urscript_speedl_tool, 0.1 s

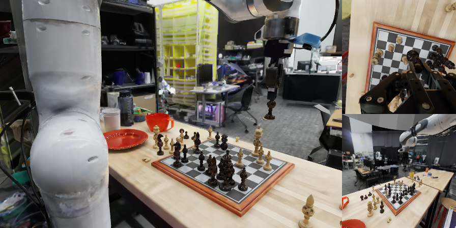R 311 113 651, -2 100 -2, -58 -3 -82, 16. Camera 395, 0 25 97, 100 1 0

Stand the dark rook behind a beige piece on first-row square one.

speedl(in_tool([-0.105, 0.043, -0.003, 0.00, 0.01, 0.08]), a=5)
rq_move(255)
